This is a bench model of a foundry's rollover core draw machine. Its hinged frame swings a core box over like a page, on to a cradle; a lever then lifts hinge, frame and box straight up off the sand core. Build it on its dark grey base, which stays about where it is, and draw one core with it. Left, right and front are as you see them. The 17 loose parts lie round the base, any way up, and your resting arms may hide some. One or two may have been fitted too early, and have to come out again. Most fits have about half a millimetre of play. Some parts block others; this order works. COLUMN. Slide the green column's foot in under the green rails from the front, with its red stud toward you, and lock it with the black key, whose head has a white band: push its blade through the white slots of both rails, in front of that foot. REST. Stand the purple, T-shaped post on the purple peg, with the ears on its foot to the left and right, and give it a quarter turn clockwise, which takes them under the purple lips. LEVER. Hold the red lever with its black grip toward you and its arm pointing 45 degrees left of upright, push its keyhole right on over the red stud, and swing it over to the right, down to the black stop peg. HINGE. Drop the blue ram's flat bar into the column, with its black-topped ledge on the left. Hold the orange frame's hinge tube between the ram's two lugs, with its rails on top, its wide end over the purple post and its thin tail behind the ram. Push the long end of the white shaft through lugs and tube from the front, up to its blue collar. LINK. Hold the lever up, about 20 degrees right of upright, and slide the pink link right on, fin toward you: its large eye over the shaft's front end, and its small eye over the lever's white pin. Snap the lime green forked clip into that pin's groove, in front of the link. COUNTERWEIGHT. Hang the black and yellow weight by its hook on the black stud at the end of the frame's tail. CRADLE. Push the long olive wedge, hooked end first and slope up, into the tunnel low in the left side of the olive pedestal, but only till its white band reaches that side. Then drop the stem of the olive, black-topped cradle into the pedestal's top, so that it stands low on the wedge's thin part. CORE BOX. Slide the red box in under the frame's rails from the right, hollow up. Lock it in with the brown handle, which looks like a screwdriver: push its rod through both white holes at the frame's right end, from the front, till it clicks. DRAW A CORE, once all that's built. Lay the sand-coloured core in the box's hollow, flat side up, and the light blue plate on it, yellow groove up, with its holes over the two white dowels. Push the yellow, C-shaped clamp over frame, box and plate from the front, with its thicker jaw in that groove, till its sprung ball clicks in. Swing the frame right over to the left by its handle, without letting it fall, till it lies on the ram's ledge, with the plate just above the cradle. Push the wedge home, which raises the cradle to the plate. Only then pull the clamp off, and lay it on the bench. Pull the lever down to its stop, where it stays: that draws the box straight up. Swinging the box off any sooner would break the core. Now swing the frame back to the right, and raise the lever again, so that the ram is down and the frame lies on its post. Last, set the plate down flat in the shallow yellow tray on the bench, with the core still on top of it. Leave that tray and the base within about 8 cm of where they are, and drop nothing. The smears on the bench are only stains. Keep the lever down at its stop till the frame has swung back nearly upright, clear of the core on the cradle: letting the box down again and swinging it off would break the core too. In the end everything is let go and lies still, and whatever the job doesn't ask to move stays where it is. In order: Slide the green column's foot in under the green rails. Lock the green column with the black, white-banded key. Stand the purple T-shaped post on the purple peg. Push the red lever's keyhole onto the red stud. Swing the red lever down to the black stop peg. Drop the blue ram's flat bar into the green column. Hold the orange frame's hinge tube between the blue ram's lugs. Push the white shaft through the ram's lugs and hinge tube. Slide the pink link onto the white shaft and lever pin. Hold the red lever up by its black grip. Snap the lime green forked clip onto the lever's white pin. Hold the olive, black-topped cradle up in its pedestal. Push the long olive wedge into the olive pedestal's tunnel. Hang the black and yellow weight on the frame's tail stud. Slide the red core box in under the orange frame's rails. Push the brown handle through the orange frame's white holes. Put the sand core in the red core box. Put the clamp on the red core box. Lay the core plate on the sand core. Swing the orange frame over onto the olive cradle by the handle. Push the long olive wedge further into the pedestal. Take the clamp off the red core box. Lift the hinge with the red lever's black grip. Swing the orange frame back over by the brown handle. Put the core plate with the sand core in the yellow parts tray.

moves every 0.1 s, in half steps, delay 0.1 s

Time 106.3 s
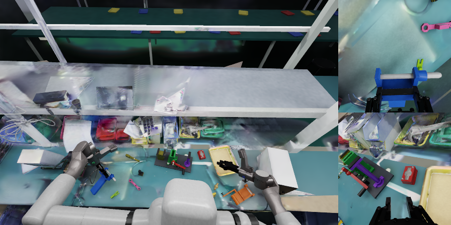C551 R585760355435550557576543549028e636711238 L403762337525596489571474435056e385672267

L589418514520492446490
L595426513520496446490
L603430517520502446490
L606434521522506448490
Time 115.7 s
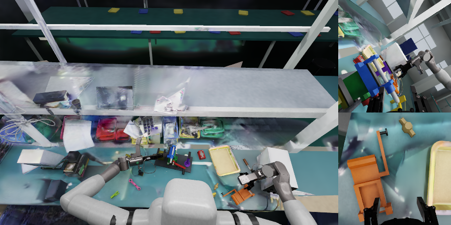C551 R625781324481598500468494595069e640702245 L494748361597498524508409459046e389708286

R500518420500474470500 L504526472443492488500
R494516436499484482500 L502528472445494488500
R496508466499494492500 L501526480459496491500
R495502488e504474498 L503522484472498494500
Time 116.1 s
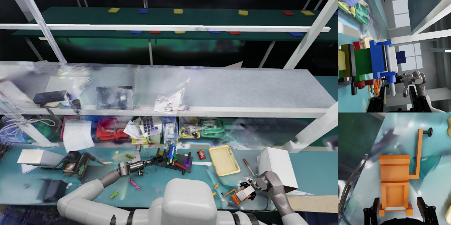C551 R625784311497600499455500589069e638701235 L494753357595500530501400495044e388708283

Re509472507 L501510490486500497500
R500500496 L501504492
R500500498 L502502496
L502502498
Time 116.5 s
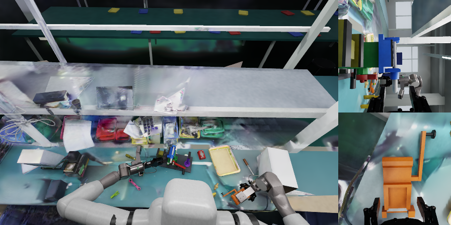C551 R625784311497600499456500590069e638698235 L495754356595500530500400501044e388708282

L502502498
hold
hold
hold
hold
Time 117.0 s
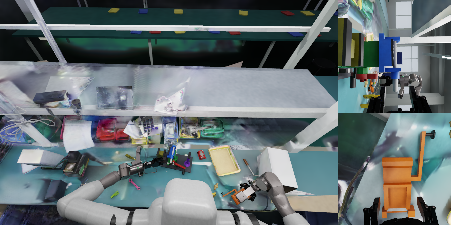C551 R625784311497600499456500590069e638698235 L495754355595500530500400501044e389709283

R500516500 L514502503
R500530498 L527502508
R502544494 L539500513
R500548494 L543498515
R502544494 L539496513
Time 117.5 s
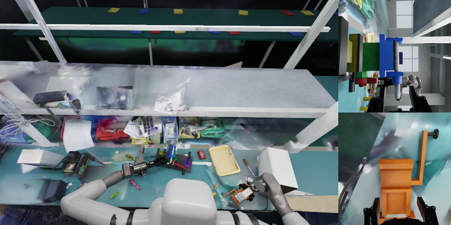C551 R624791312496600500455499589069e639697237 L502755357596501530501400501044e390711285

R502540494 L535496514
R502524496498500498460 L519496511502498500460e508520499
R502508494498500498460 L506496506502498500460e504514494
R502502498500500498460 L500498500500500500468
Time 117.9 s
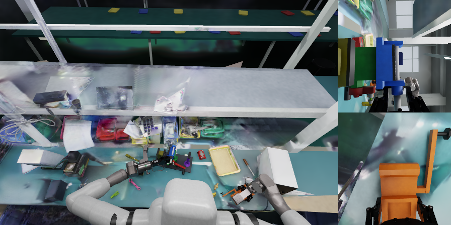C551 R624796311497600499455500589062e640697240 L506755359595501530501400501019e392715287

R502502498500500498460 L500498500500500500481
R502502498500502498460 L500498500500500500481
R504502496 L500498500500500500481
R502502496
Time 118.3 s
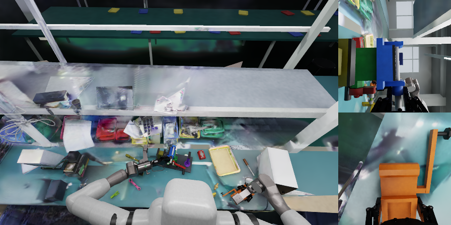C551 R624796311497600499456500590062e640697240 L506755359595501530501400501019e392715287

hold
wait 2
R502486498 L499498492
R502472498 L497498484
R497444508 L496500474
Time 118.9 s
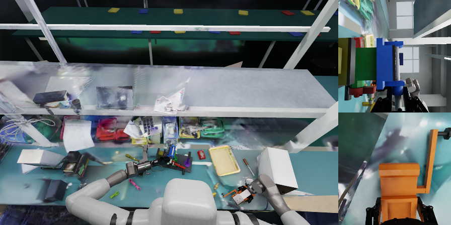C551 R625794309498600497456502590062e639697238 L506755358595501531501400501019e392714286

R495426510 L496500470
R497436514 L494500472
R499450512 L494500472
R499472510 L497500484e497502484
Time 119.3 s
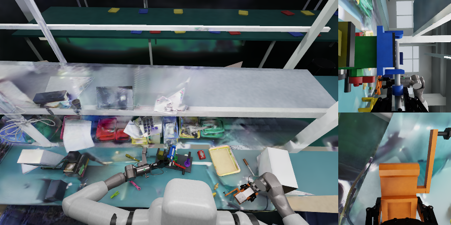C551 R625783309498600497456502590062e638698234 L504754352595501530501400501019e390713283

R497486510 L500502494e499506490
R497494508
R496494506
R496494506
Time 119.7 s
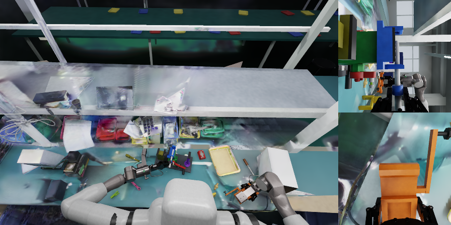C551 R625782310498600498456501590062e638698234 L504755351595501530501400501019e390713282

R497494508
R498496506
R498498504
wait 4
R492498505499506508490 L497498486
R484498507499512516490 L494500470
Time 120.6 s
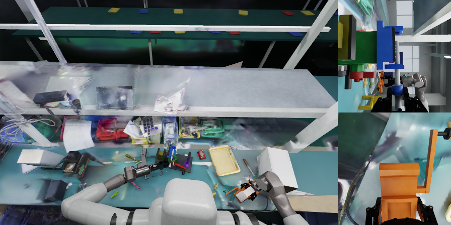C551 R623781311495600498457499590062e638698234 L504754351595501530501400500019e389712281

R479498514496524528490 L491502459
R467496518495534538490e509490517 L491504453
R464494525493540543490e509488519 L491502455
R461494521491540545490 L491502459
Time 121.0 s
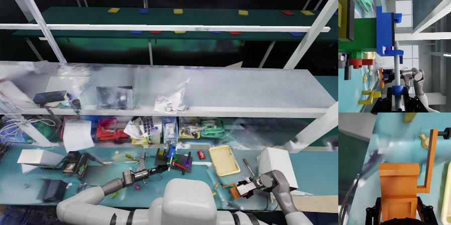C551 R615779315468595500479493597062e639698237 L502754343595501530501400500019e387709278

R457494523491538547490 L494502474
R454490525491538549490 L499504490
R450486528491536549490 L500502496
R448484528491534549490
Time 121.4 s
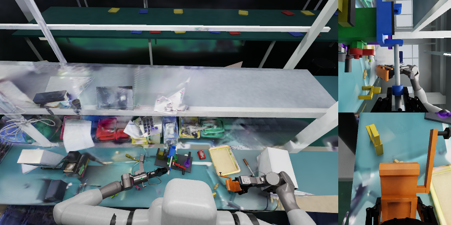C551 R604776321437577508508496600062e640698240 L502754340595501530501400500019e386707276

R442480528490532551490
R438478526488530553490
R434472525488526553490
R430468525490522555490
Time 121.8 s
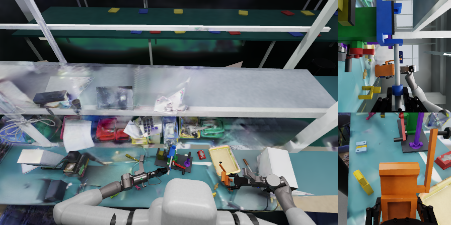C551 R591769328415549521529511595062e641697246 L502754340595501530501400501019e386707276

R421460524490516557490 Le502508494
R415456520486512557490 Le501508492
R403448513486502557490
R394444503486492557490e486444695
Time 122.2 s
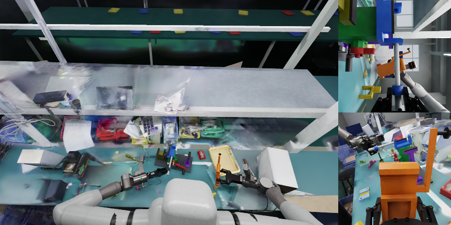C551 R574756335405509530531529591062e642693263 L502755340595501530501400501019e386708275

R379450488483474547490e470482667
R370454475485464539490
R376450475489454521490
R380454472492444505490
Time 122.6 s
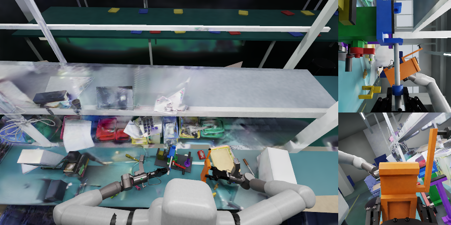C551 R550745333402485509501543590062e637687291 L502754340595501530501400501019e386708275

R398464479495444484490
R415476486500448468490e469466546
R436488500503456456490e487476515
R449492514507466451490
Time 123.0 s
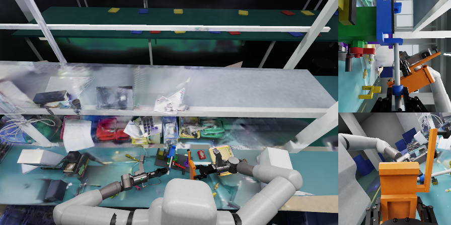C551 R532742330404505472478550584062e630683303 L502754340595501530501400501019e386708275

R459496523508474449490
R466498526510478447490
R476498534512486445490
R486494525510496471490
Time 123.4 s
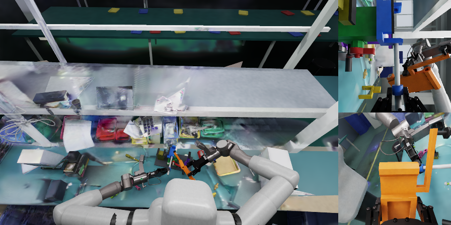C551 R526744335422546459487553584062e629685304 L502754340595501530501400501019e386708275

R490490507
R500502496
hold
hold
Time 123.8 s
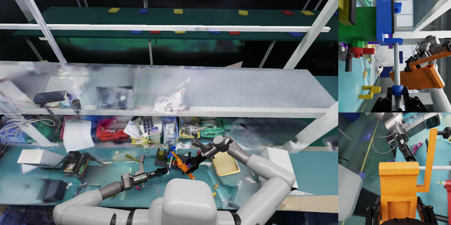C551 R525742335422548459487551585062e630688304 L502754340595501530501400501019e386708275

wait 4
R508502503500502498490e504496496
R531502508502506494490e515488481
R563502516505512488490e527476460
R592500522509518481490e538470437
R612496520511524479490e544470417
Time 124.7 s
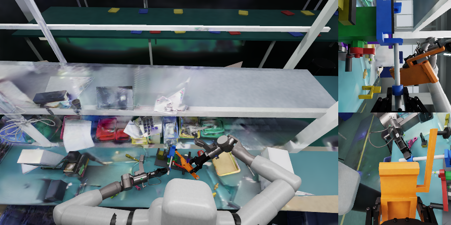C551 R536743338424556467498549587062e634685296 L502754340595501530501400501019e386708275

R621490516511530479490e547476396
R623484507509534483490e544492383
R612482498509536491490e535514373
R591482490508536497490e525538370
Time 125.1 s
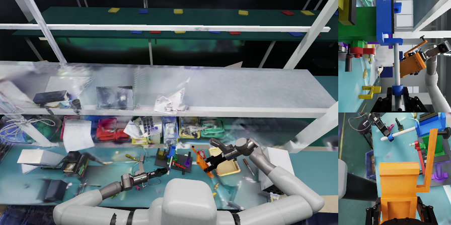C551 R561742339427567487524543587062e641685276 L502754340595501530501400501019e386708275

R563482484508534505490e512564379
R533484480509530513490e496586392
R503486482509524519490e482608413
R469474490512516525490e470626438
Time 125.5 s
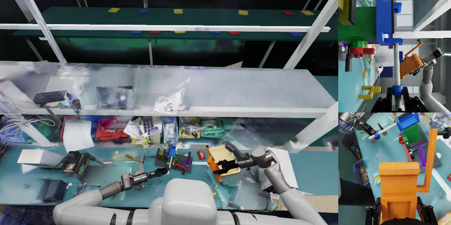C551 R570740335422563506540541582062e642699255 L502754340595501530501400501019e386708275

R446464498514510529490e459624465
R434460501514504527490e455612487
R430462501514500525490e454598503
R436462500514496521490e459580513
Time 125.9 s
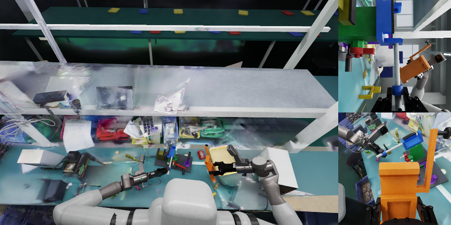C551 R558734334413547514536541584062e635720249 L502754340595501530501400501019e386708275

R450468501509496515490e467558516
R466476500507498510490e479534514
R484488501e490514505
R496498500
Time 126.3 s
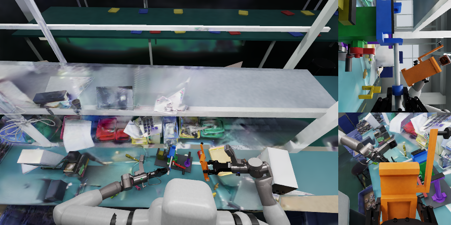C551 R551729334410540515532540586062e630729251 L502754340595501530501400501019e386708275

hold
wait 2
R491504519500498498490
R485508537
R473512570501496490490
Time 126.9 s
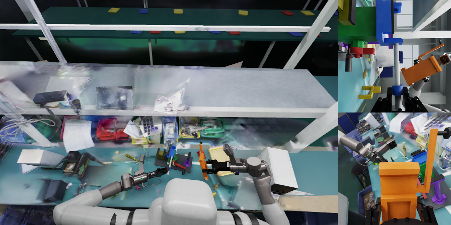C551 R550731338410541514532540586062e631728258 L502754340595501530501400501019e386708275

R463518595501494482490e525454625
R451520608504490468490e507452660
R448524612505486456490
R439518600506482445490
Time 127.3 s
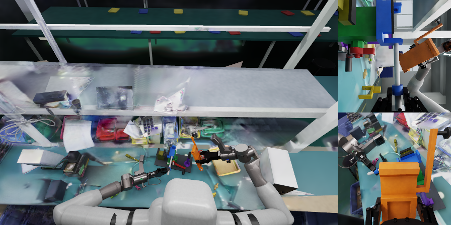C551 R542738356419558509534534587062e630721282 L502754340595501530501400501019e386708275

R434514585508480439490e442418678
R440508560510478437490e441392656
R451510542508478435490
R460506525508480437490
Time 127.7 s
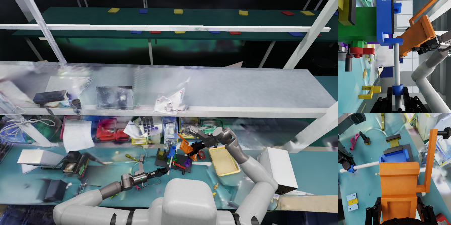C551 R530743367449586501532518593062e618703311 L502754340595501530501400501019e386708275

R467508516508480437490
R481508511508482437490e392308562
R485504509510484441490
R490502507509488455490
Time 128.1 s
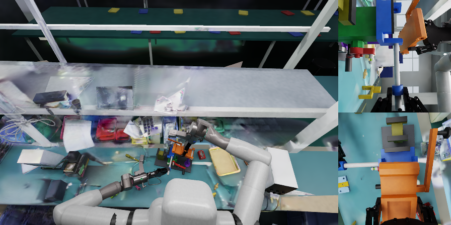C551 R524746367487599498524505597062e601675325 L502754340595501530501400501019e386708275

R492502505506492470490
R498500506503498484490
R500498506502500494490
R504498506
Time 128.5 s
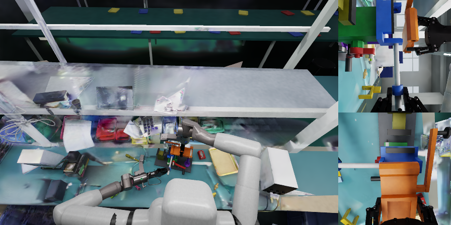C551 R522747367501600500520500598062e589664327 L502754340595501530501400501019e386708275

R502498504
R502498504
R502498504
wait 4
R502506500
R504514502
R504516500
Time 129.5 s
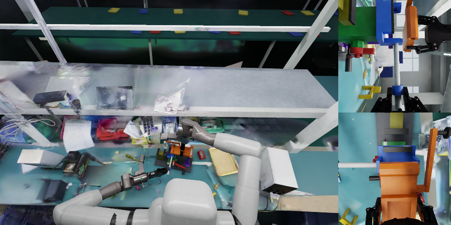C551 R523747368501600501521499598062e588663327 L502754340595501530501400501019e386708275

R502514498e496486496
R500512498e492478495
R504508500
R502512498
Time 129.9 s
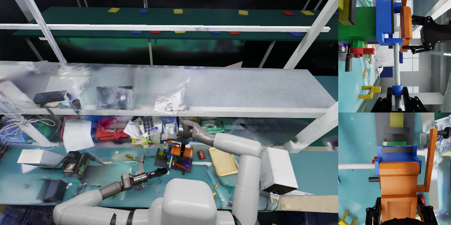C551 R523750368500600500521500598062e588662327 L502754340595501530501400501019e386708275

R500516496
R500520496e488484497
R500518498e484476495
R504514500
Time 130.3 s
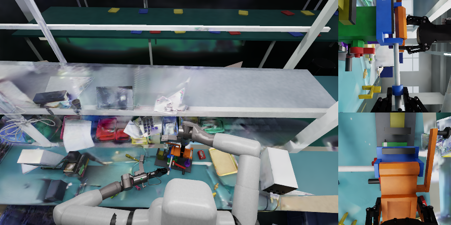C551 R523753368500600500521500598062e587661327 L502755339595501530501400501019e386708275

R500514500
R498510498
R500506498e492488497
Re494486496
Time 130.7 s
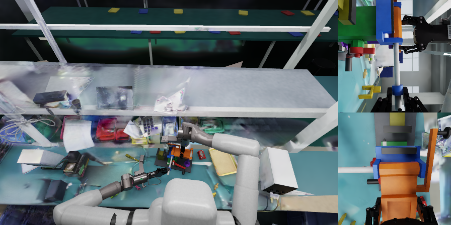C551 R523755368500600500521500598062e585660327 L502754339595501530501400501019e386708275

hold
hold
hold
L502502504
L503502508
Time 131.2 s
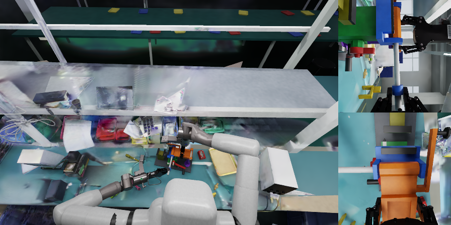C551 R523755368501600500521500598062e585659327 L502754340595501530501400501019e387708275

L503502512500498500490
L503502510
L505500512
L503500518
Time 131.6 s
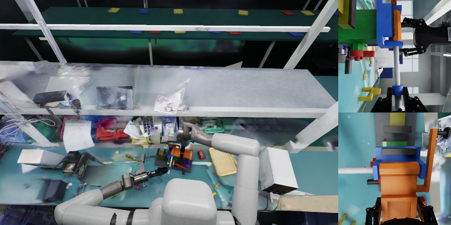C551 R523755368501600500521500598062e585659327 L503755342595501531501400501019e387709276

L503500512
L500500504
hold
hold
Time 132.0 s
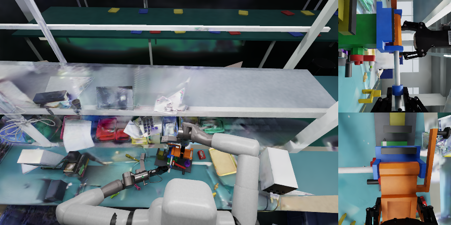C551 R523755368501600500521500598062e585659327 L503755343595501531501400501019e388711277

L503500514
L506500526
L507500538
L507500542
L507500542
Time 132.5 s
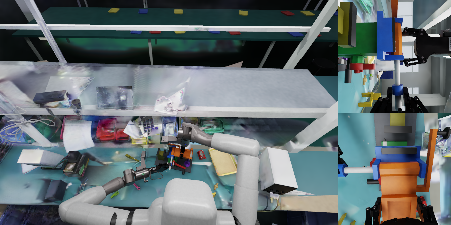C551 R523755368501600500521500598062e585659327 L504755349595501531501400501019e389713279

L507500540
L506500530
L504500522e510520501
L503500520e510520499
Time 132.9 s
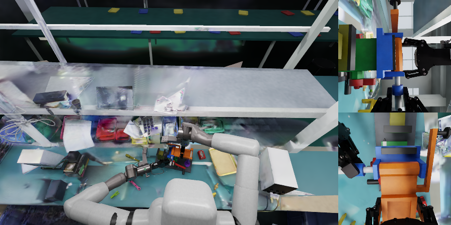C551 R523755368501600500521500598062e585659327 L506755356595501531501400501019e392717282

L501498520
L501498518
L501500518
L501500512
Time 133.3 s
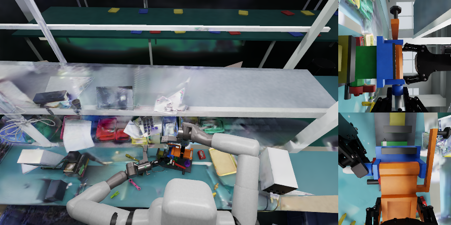C551 R523755368501600500521500598062e585659327 L506755359595501531501400501019e393719283

L500498506
L500500502
L500500498
hold
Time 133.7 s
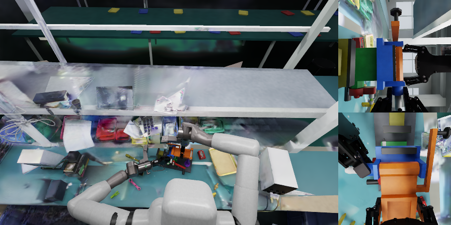C551 R523755368501600500521499598062e585659327 L506755359595501531501400501019e393720283

Le502508494
Le502508494
hold
hold
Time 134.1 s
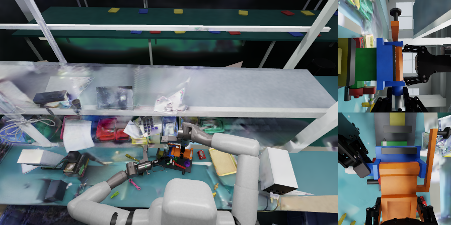C551 R523755368501600500521500598062e585659327 L506755359595501531501400501019e393720282

hold
R500500500500500500514 L500500500500500500514
R500500500500500500509 L500500500500500500510
R500500500500500500508 L500500500500500500508
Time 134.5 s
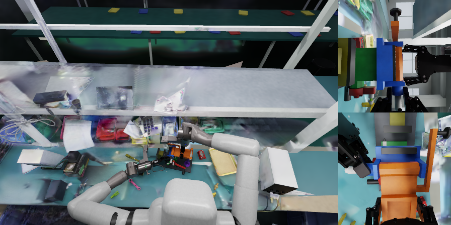C551 R523755368501600500521500598067e585659327 L506755359595501531501400501028e393720282

hold
hold
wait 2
R500480500 L481502493
R498462500 L465500488
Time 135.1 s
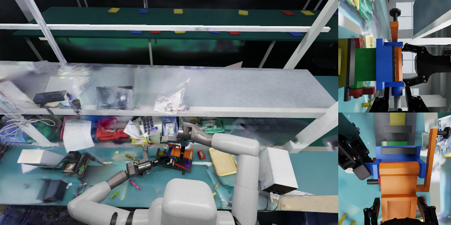C551 R523754367500600499521501598069e585658326 L505754358595500531500400501028e392719281

R501442492498508506500 L439514482503500508500
R502434478497518512500e530456470 L422524475507500514500
R507446457492532523495e566478469 L409548464514500529500
R516464447488542527495 L405566455521502543500
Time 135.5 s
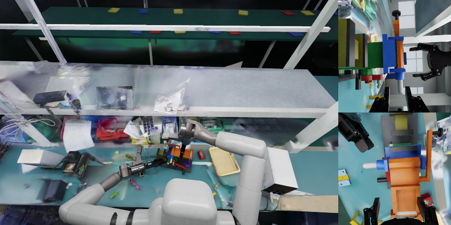C551 R522743362491599496532507594069e592654322 L491759353595509531511401494028e388710276

R518486441482544531489 L408568444525504546507e475426452
R514500439480544533492 L413564434527504548507e479420455
R518516443482546533489e580498444 L423556425527504548509
R524526448482546531492e576498439 L432550419527506548505
